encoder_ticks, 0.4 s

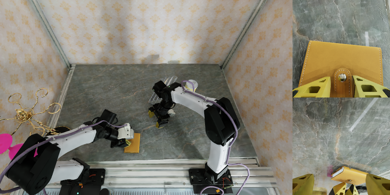R joints 34 111 83 -60 -25 96, 262 -37 65, -22 37 -90, -88 -48 2, 57. L joints -24 76 27 -18 38 51, 164 94 32, -3 -68 -73, -100 -4 8, 20. Camera -100 21 829, 56 -2 -83, 0 -100 2
2436,3316,2990,1370,1764,3142,57,1771,2916,2359,1839,2479,2630,20

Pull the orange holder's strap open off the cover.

2436,3316,2990,1370,1764,3142,56,1674,2868,2310,1994,2279,2343,16
